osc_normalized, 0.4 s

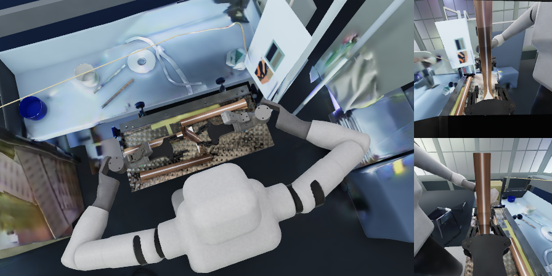R 303 -1 202, -1 99 -16, 100 1 1, 32. L 308 61 164, 2 -100 0, -100 -2 0, 50. Camera 48 52 1229, 23 -8 -97, -30 -95 1

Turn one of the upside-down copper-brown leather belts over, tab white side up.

[0.002, 0.045, 0.028, 0.306, 0.000, 0.001, 1.00, -0.002, -0.003, 0.004, 0.000, 0.000, 0.000, -0.37]
